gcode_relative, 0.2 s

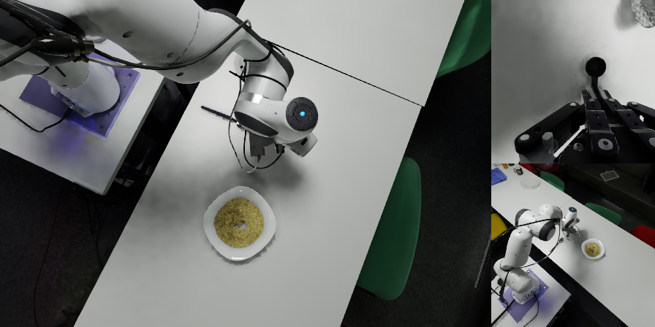R 595 108 18, -9 10 -99, -47 87 13, 6. Camera 592 -126 829, -6 13 -99, 91 41 0

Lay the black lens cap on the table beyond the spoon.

G91 G1 X0.1 Y-0.2 Z-1.0 A0.0 B0.0 C0.0 S0.0
